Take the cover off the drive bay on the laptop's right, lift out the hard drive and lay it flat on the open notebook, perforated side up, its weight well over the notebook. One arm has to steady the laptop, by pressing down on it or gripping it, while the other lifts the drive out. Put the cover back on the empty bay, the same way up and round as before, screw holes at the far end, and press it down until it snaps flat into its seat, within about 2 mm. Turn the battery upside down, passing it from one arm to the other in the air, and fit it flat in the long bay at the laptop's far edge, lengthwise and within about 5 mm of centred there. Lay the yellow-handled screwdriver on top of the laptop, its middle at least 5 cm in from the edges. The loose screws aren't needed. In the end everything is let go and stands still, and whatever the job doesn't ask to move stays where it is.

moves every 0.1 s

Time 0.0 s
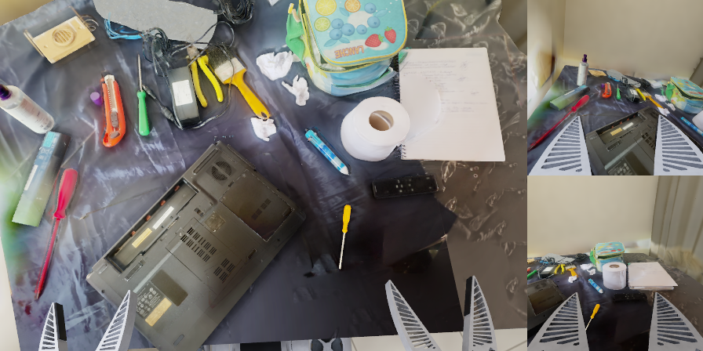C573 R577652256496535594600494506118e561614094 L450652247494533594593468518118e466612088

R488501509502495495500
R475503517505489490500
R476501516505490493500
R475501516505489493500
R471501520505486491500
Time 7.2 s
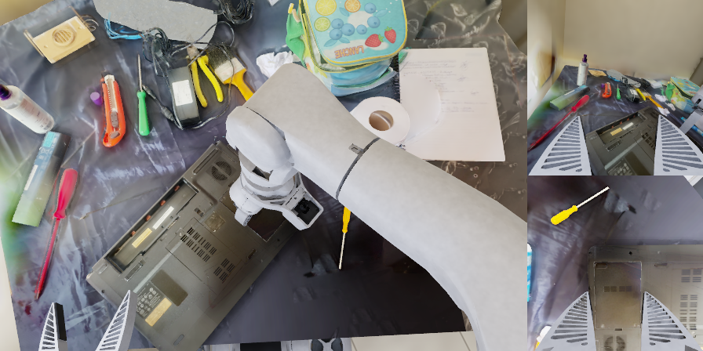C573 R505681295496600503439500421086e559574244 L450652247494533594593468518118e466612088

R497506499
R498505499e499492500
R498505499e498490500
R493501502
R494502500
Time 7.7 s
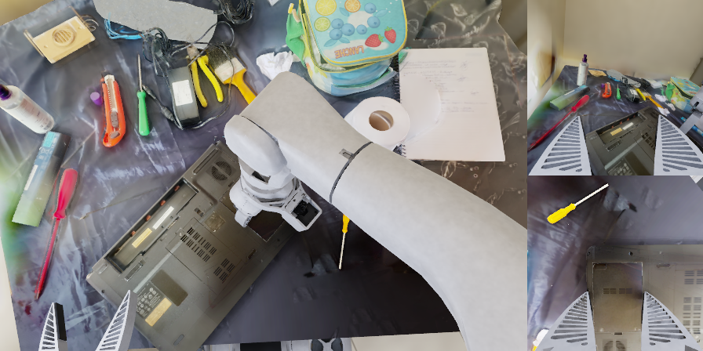C573 R505683294496600503439500421086e559573244 L450652247494533594593468518118e466612088

R497502500
R498502500
R498502500
R498502500
R498501500
Re499496500
hold
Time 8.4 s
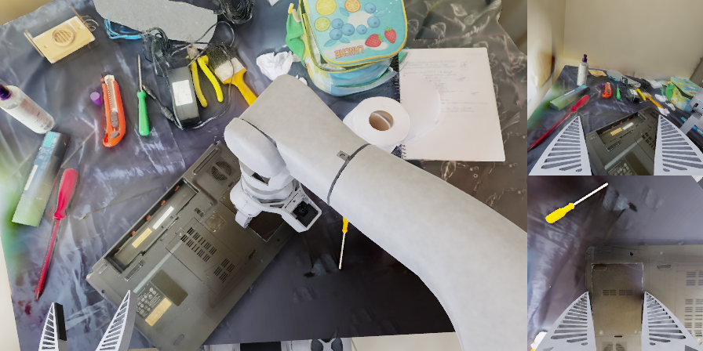C573 R505684294496600503439500421086e559573244 L450652247494533594593468518118e466612088

R497498500
R498499499
R498499500
R498499500
hold
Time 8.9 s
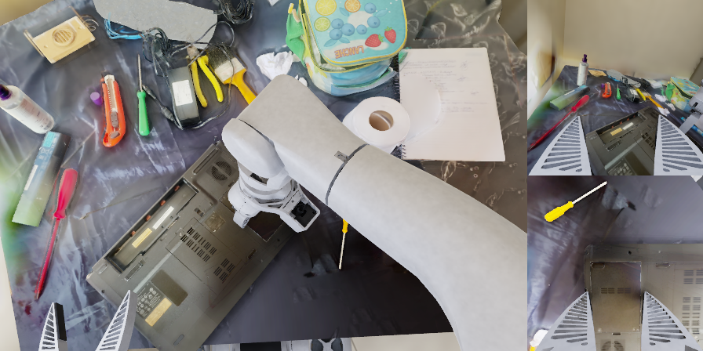C573 R505684294496600502439499421086e558572244 L450652247494533594593468518118e466612088

hold
hold
hold
hold
hold
R500500500499501501500
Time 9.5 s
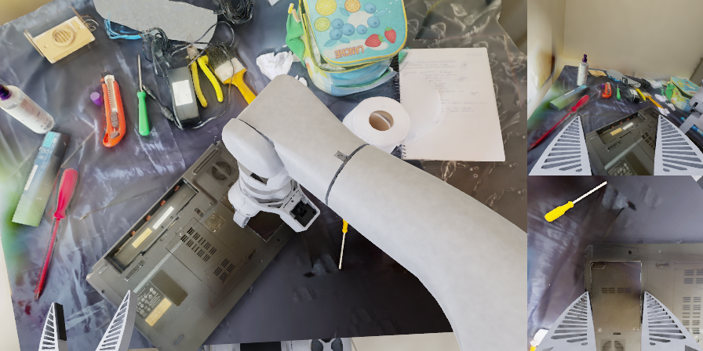C573 R504684294495600502439499421086e558572244 L450652247494533594593468518118e466612088

R500502500
R502504501
R502505499
R501505500
R501505500
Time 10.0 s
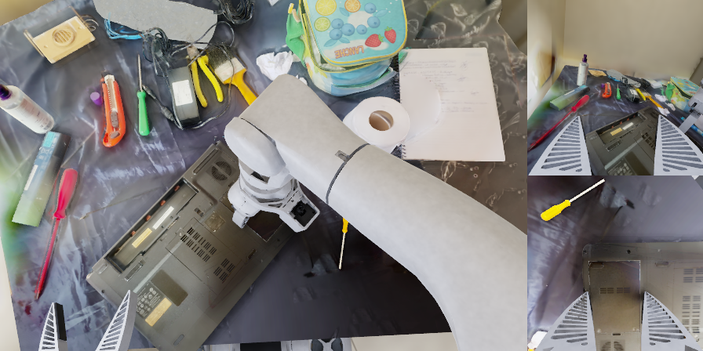C573 R504684294495600502438498421086e558573244 L450652247494533594593468518118e466612088

R502504500
R502503500
R501502500500500500490
R502500500500500500490
R501498499500500500494
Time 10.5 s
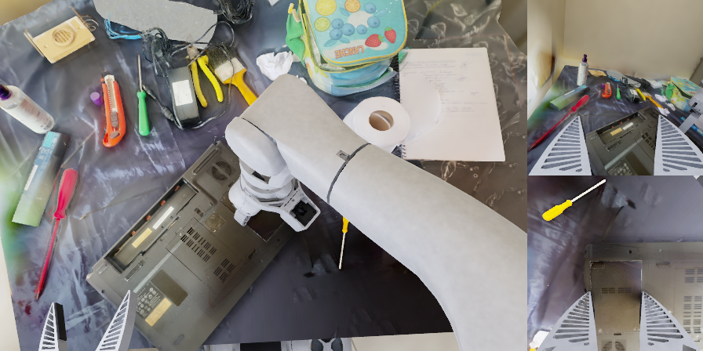C573 R504684295495600502438499421079e559573244 L450652247494533594593468518118e466612088

R500498499
R500498499
hold
R500501498
R500503498
R500502499
R500503499
R500505499
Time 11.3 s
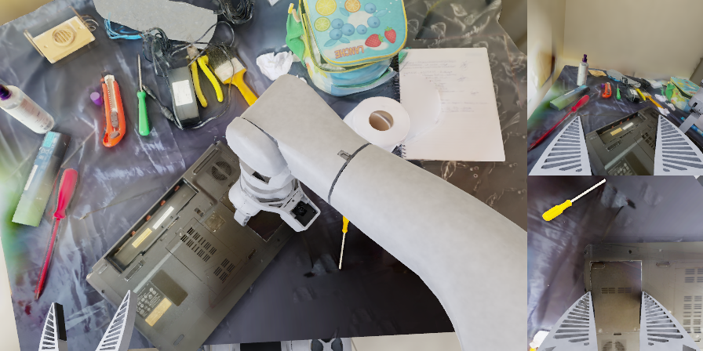C573 R504684295495600502438499422079e559572244 L450652247494533594593468518118e466612088

R500505499
R500500500
hold
hold
hold
hold
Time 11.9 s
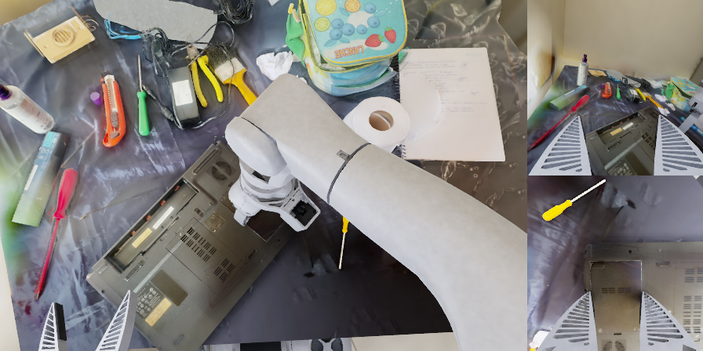C573 R504684295495600502438499421079e559572244 L450652247494533594593468518118e466612088

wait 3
R500498500
R500496500
R500494500
R500493500
R500495500500500500506e500489500
R500497499500500500506e500491500
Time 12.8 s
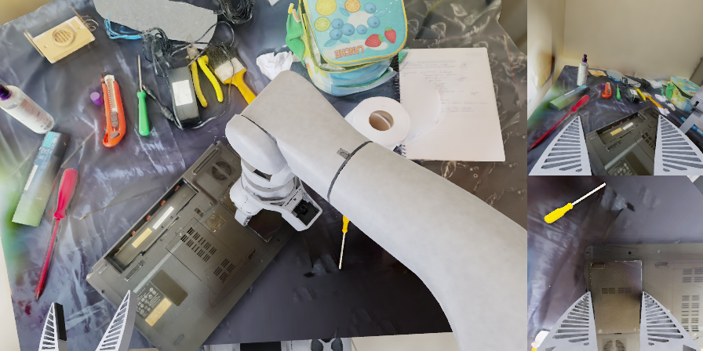C573 R505683294495600502438498422082e558571244 L450652247494533594593468518118e466612088

R498497501501500500505
R497498501
R497498501
R496498500
R497501500
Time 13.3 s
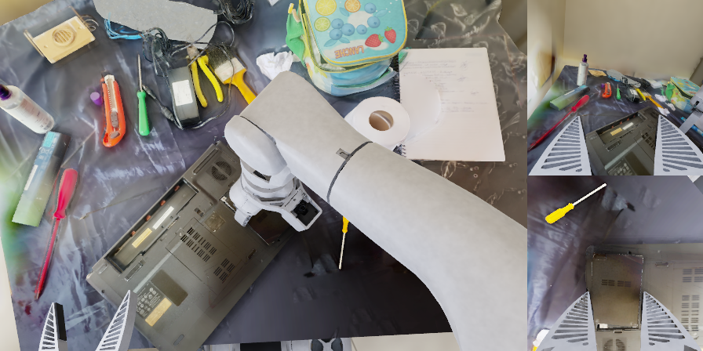C573 R505683294495600502438499422084e558570244 L450652247494533594593468518118e466612088

R499504500
R500505500
R500504500
R501502500
R501501500500500500493
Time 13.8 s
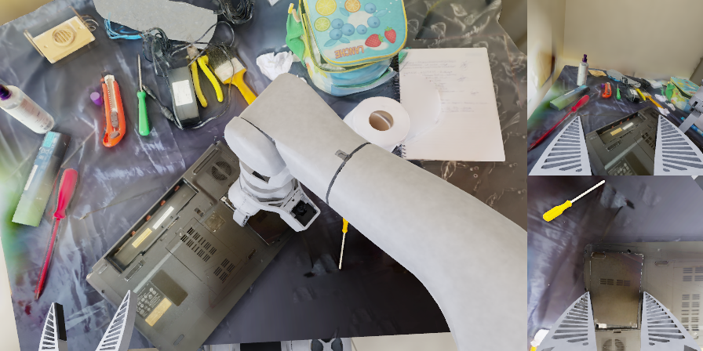C573 R504683295495600502438499422084e558570244 L450652247494533594593468518118e466612088

R501501500500500500493
R501501500500500500495
hold
hold
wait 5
R501500500500500499511
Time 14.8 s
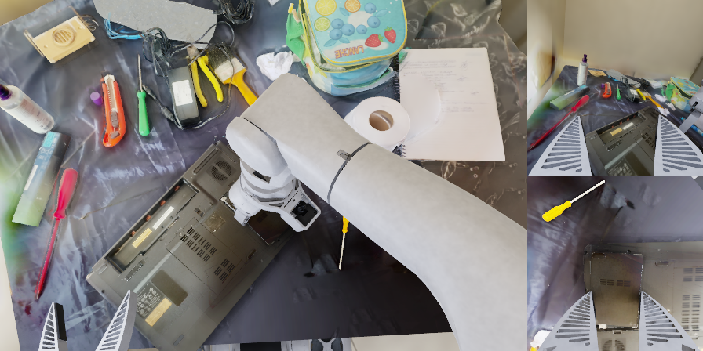C573 R504684295495600502438498422078e559570244 L450652247494533594593468518118e466612088

R501500500500500499511
R501500499500500500508
R502500499
hold
R498499500
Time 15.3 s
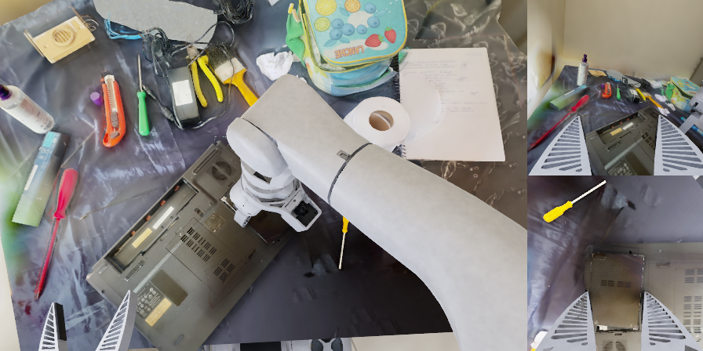C573 R505684295495600502438499422086e559570244 L450652247494533594593468518118e466612088

hold
R499494500
R500488500
R503491497500503499500
R506497494499505499500
R508500494499505499500
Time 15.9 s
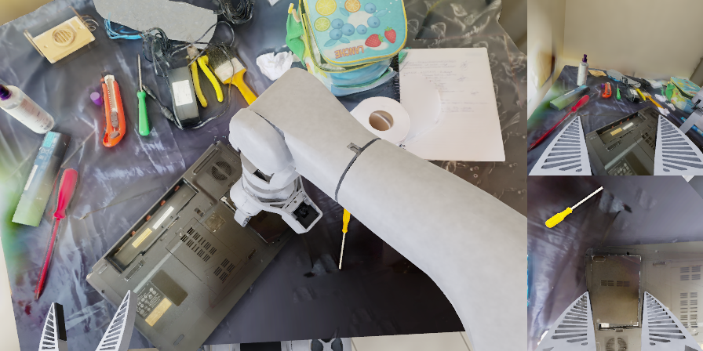C573 R506681294496600503434499425086e560568244 L450652247494533594593468518118e466612088

R507501495500504499500e504488499
R506501497500503499500e502487499
R503501502
R500503501
R501506501
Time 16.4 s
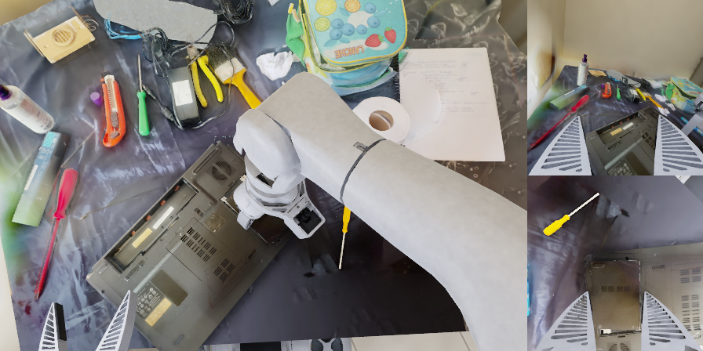C573 R507682293496600502432499427086e561565244 L450652247494533594593468518118e466612088

R502506500
R502504500
R502503500
R502502500
R502502500
R502502500
R501502500
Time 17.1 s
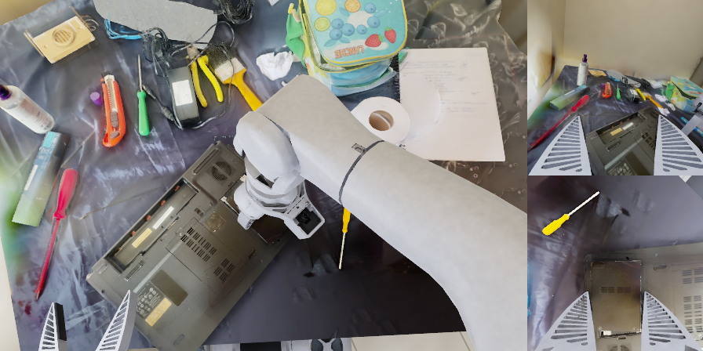C573 R507683293497600503432500427086e561566244 L450652247494533594593468518118e466612088

hold
hold
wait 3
R500501501
hold
hold
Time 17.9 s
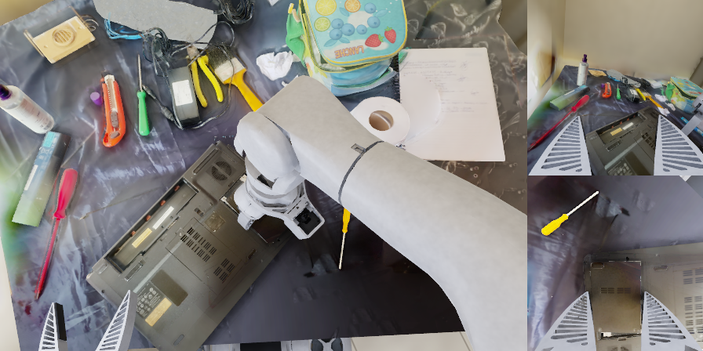C573 R507683293497600502432499427086e561566244 L450652247494533594593468518118e466612088

hold
R501506500
R501507500
R500506500
R500504500
R500501500
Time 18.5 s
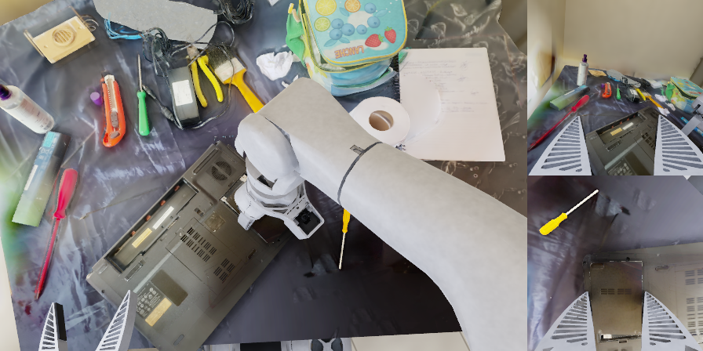C573 R508685293496600502432499427087e561567244 L450652247494533594593468518118e466612088

R500498500
R500496500500500500489
R500496500500500500489
R500497500500500500494
R500498499
R500498499
R500498499
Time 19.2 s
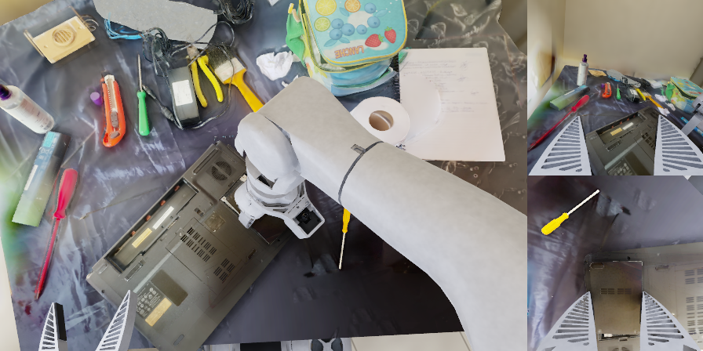C573 R508684293496600503432500427081e561567244 L450652247494533594593468518118e466612088

R500503499500500500506
R500505498
R499504499
R498504500
R498504500
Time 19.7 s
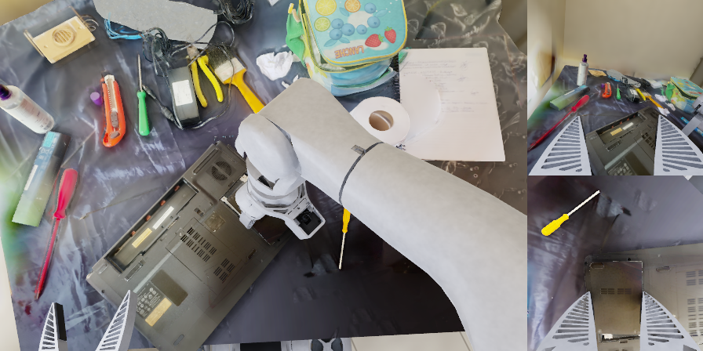C573 R508684293497600503432500427081e561567244 L450652247494533594593468518118e466612088

R498503500
R500500500
hold
R500499500
hold
hold
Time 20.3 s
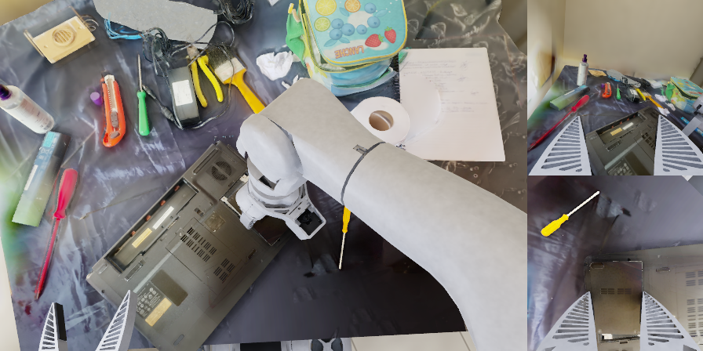C573 R508684293497600503432500427081e561566244 L450652247494533594593468518118e466612088

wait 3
R497495498
R494491496
R484492487500498500500
R475495478500496500500
R479498483500497500500
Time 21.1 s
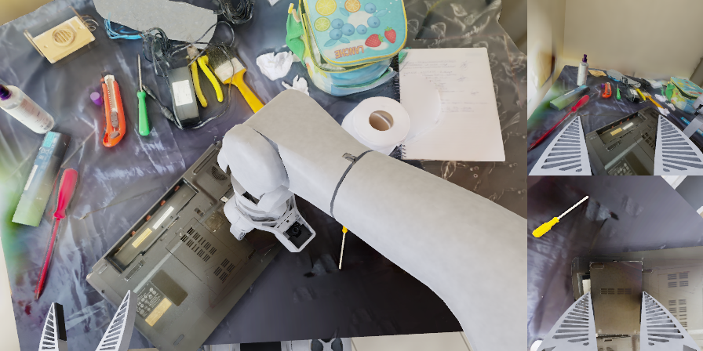C573 R503682287497600502433500425081e560563243 L450652247494533594593468518118e466612088

R480498484501497500500
R476498481501497501500
R479498484500497501500
R483498488
R482498486500498500500
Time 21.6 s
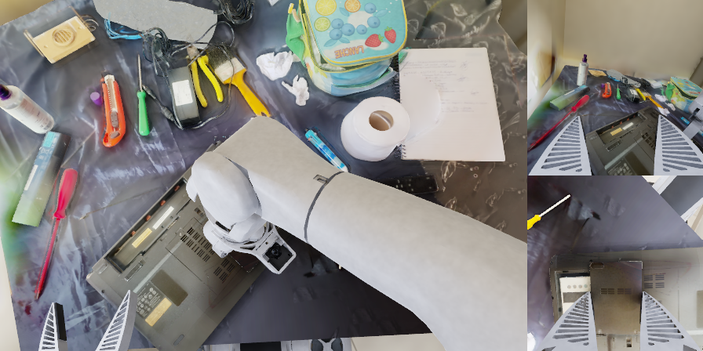C573 R495682279497600503436500423081e557560242 L450652247494533594593468518118e466612088

R482498486
R485498489500497501500
R489499493
R491500495
R492501495
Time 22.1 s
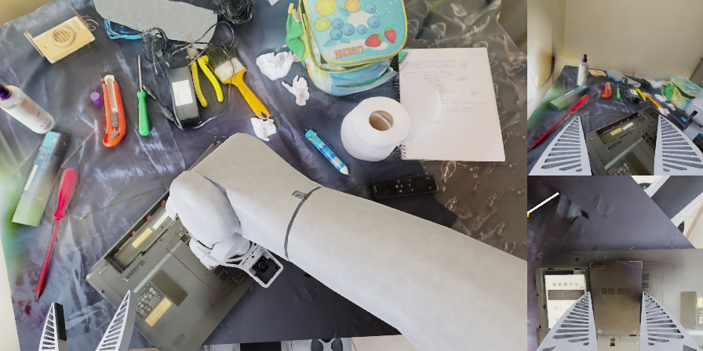C573 R491682275497600502438500422081e555559242 L450652247494533594593468518118e466612088

R491502494e500507501
R492501495e501508502
R495503494500499500500
R498505495
R497506496
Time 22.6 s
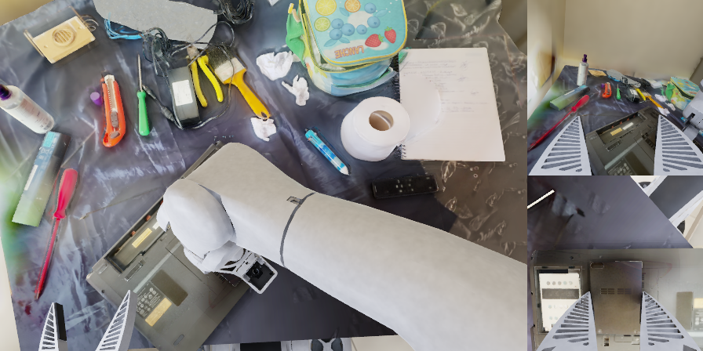C573 R489682273497600503439501421081e555561242 L450652247494533594593468518118e466612088

R497506498
R498504499
R498502500e501507501
Re501506501
hold
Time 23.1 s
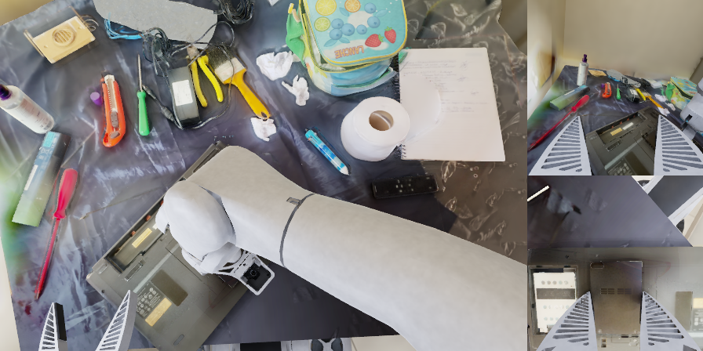C573 R488683273496600503439500421081e555563242 L450652247494533594593468518118e466612088

hold
hold
hold
hold
hold
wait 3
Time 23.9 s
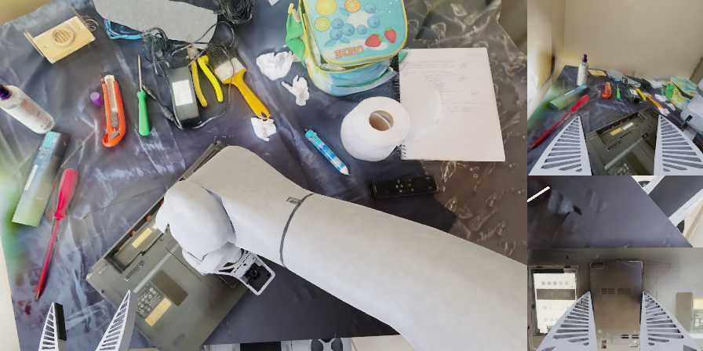C573 R488684273497600503439501421081e555563242 L450652247494533594593468518118e466612088

R500500500500500500514
R500500500500500500508
hold
hold
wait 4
R501490501500502500500
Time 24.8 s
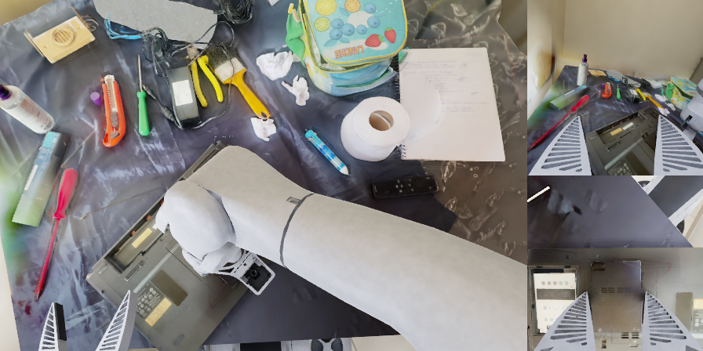C573 R488683273497600503439501421089e555562242 L450652247494533594593468518118e466612088

R502480501501503500500
R503481504503508500513
R504488508505513501513
R507495513506516501509e515487499
R508497513506517500500e514490499
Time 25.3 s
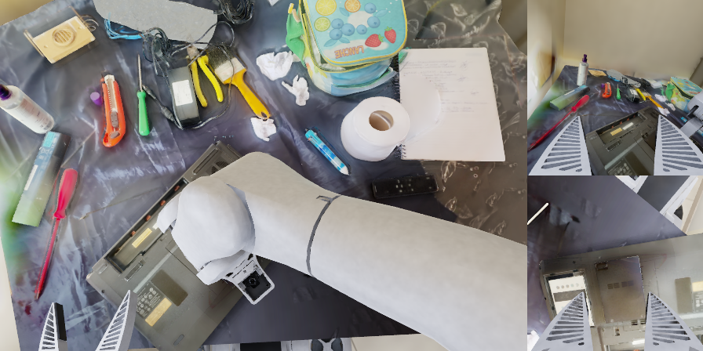C573 R490677276497600509425504434100e560555242 L450652247494533594593468518118e466612088

R509499512506519500500
R510500513507520500500
R510499514508520500500
R510499513508519500500
R511499513507519500500
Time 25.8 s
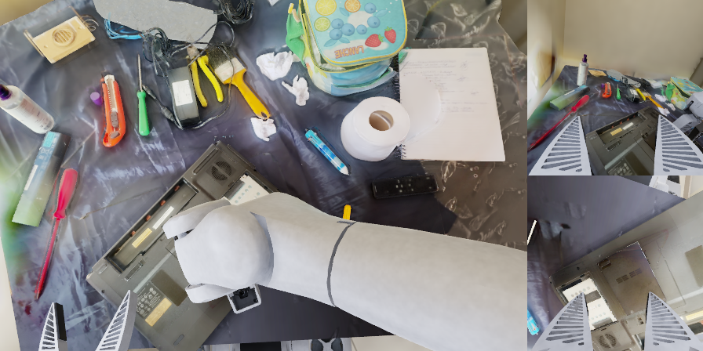C573 R494677281501598520409509459100e563551241 L450652247494533594593468518118e466612088

R511499513507520500500e506500500
R511500513507520500500e504502501
R507501510506520501500
R508501510506519501500
R508500509507519500500
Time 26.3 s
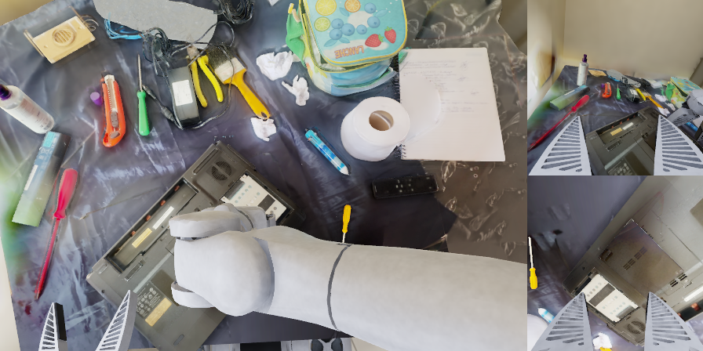C573 R499676289509595529401511493100e564551241 L450652247494533594593468518118e466612088

R508500509507519500500
R507500509507519500500
R508501509506519500500
R508501508506519500500
R509500510507520501500
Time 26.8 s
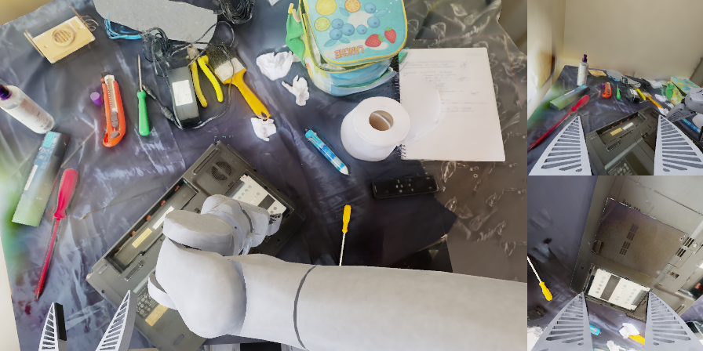C573 R504676294519592535404510526100e559554241 L450652247494533594593468518118e466612088

R508500510507520501500
R509501509507519500500
R508501508506518500500
R507504507505516500500
R505505506504513500500
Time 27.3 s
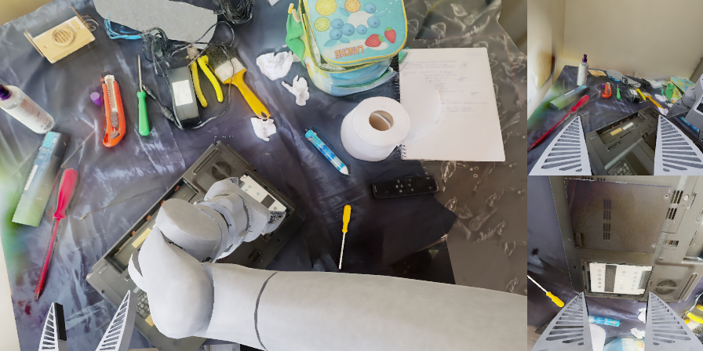C573 R509676299530588538418504557100e553560241 L450652247494533594593468518118e466612088

R504505502503508500500
R503505500501504500500
R502506499
R502507499
R502508499
